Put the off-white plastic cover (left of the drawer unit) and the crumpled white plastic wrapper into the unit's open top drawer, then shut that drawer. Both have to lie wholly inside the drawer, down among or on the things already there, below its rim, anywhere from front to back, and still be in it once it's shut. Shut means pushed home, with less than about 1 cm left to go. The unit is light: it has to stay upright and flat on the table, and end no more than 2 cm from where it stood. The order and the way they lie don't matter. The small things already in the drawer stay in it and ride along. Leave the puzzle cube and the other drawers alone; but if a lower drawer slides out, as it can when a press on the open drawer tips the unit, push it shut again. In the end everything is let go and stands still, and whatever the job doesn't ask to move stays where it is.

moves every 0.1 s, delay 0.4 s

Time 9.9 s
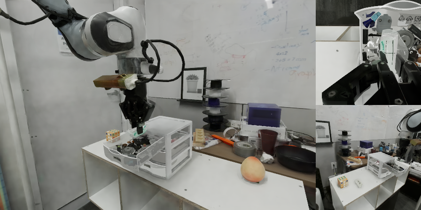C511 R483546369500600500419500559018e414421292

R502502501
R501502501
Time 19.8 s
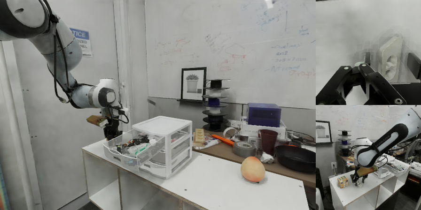C511 R439592439499600499425500566060e415465339

hold
hold
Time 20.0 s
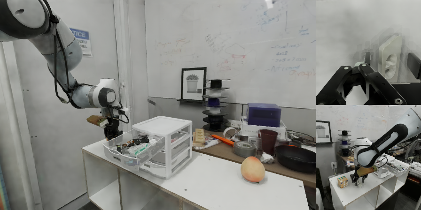C511 R439592439499600500425500566060e415465340

hold
hold
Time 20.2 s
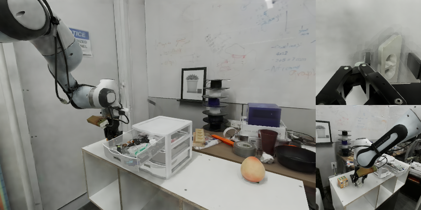C511 R439593439499600500425500566060e415466340

hold
hold
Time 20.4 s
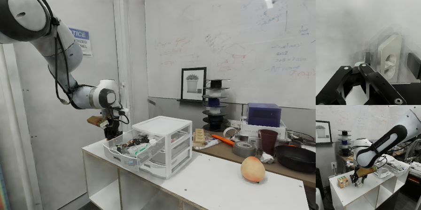C511 R439593440499600500425500566060e415466340

hold
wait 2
R499499499500500500460
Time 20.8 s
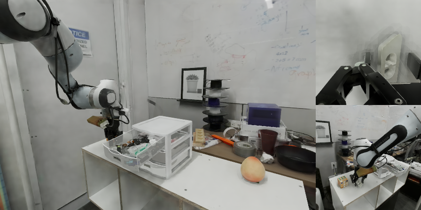C511 R440593440500600500425500566060e415467340

R499499499500500500460
R499499499500500500460
R500500499500500500460
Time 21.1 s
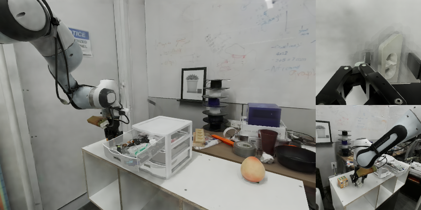C511 R440593440500600500425500566060e415467340

R500500499500500500462
R500500499500500500466
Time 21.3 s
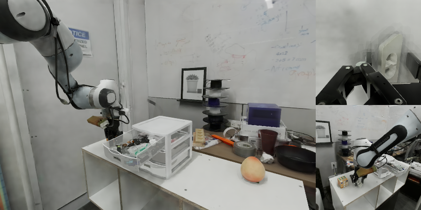C511 R440593440500600500425500566052e415467340

R500487499500500500466
R500474499500500500466
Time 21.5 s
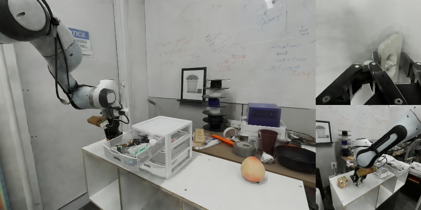C511 R440593440500600500425500566036e415467340

R501450497
R501430492
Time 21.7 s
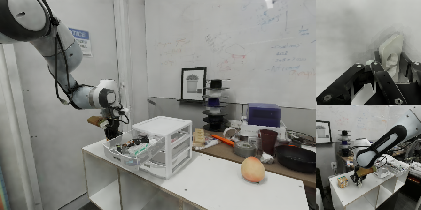C511 R440593440500600500425500566034e415467340

R503417479
R505411467
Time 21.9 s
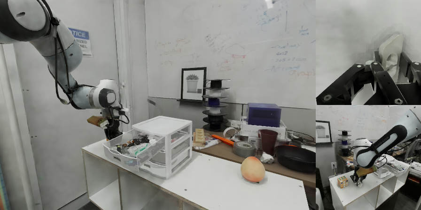C511 R440592440500600500425500566034e415466340

R510418448498498502490
R514426434498497502490
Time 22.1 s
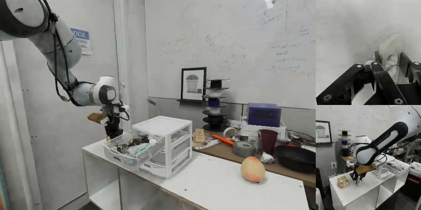C511 R440587442501600501425500566034e415463339

R518442420498497503490
R520454411498497503490
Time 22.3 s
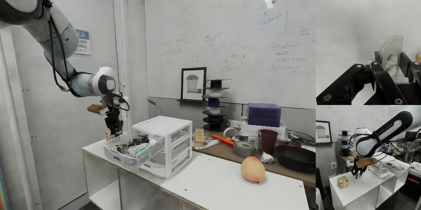C511 R442575442502600502425500566034e414457336

R520465406498497504490
R519471405499496504490
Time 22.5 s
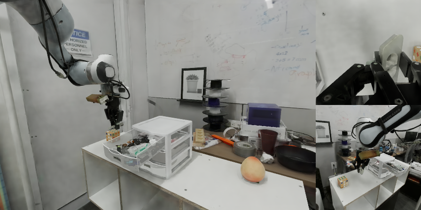C511 R445562437502600502425501566034e414448330

R518475407500496503490
R518476410501496502490
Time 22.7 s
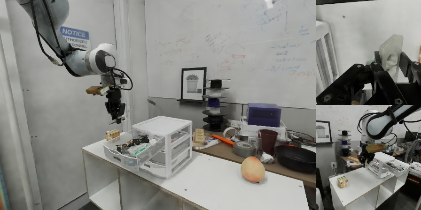C511 R450554428503600501424501565034e414440323

R517480414502496502490
R517483417503496502490
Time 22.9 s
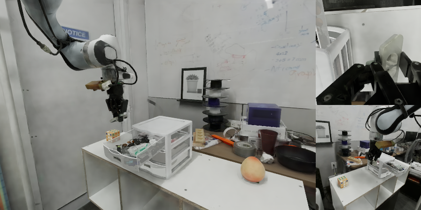C511 R455549416502600499423502564034e414433315

R512501434503497502490
R507518450503497502490
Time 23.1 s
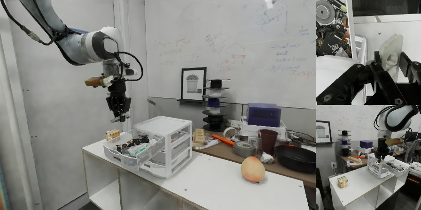C511 R461545403502600498422503562034e414427307

R499526472503498501490
R495528487503498501490
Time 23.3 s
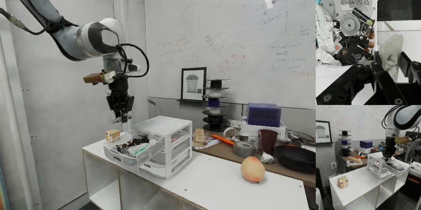C511 R466543390501600497421503561034e412423299

R494518497503499501490
R496510502
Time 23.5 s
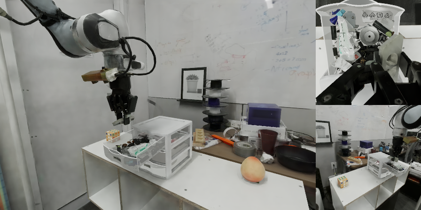C511 R470542380501600497420502560034e411420294

R498504504
R498502505
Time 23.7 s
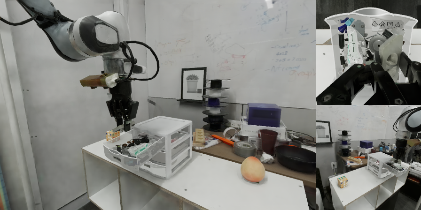C511 R470546375501600498420502560034e411420292

R498502504
R498502504
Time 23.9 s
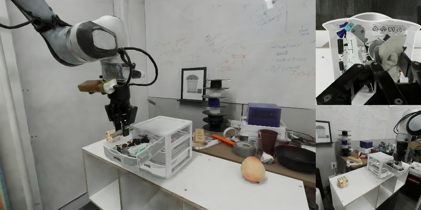C511 R470549374501600498420502559034e411420292

R499502503
R499501502
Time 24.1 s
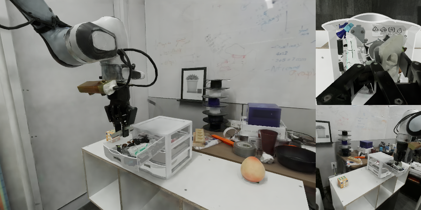C511 R469550374501600498420502559034e411420292

R500501502
hold
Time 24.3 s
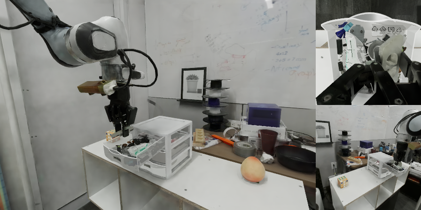C511 R469550374501600499420501559034e411420292

hold
hold
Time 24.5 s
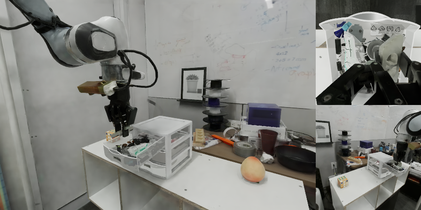C511 R469550374500600500420500559034e411420292

hold
hold
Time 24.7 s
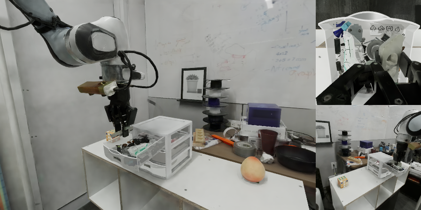C511 R469550375500600500419500559034e411420292

R500506500
R500512500
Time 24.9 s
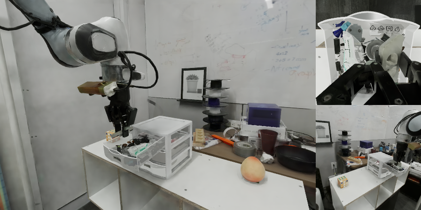C511 R469550375500600500419500559034e412420293

R500519500
R500524500
R500524499
R500522499
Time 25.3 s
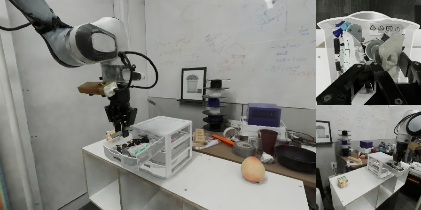C511 R469550375500600500419500559034e412420293

R500516499
R499511500
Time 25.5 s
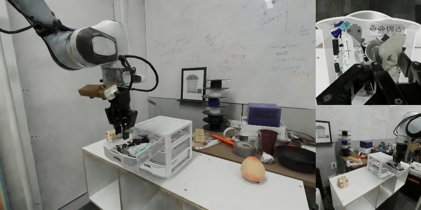C511 R469553375500600500419500559034e413421294

R499506500
R499502500
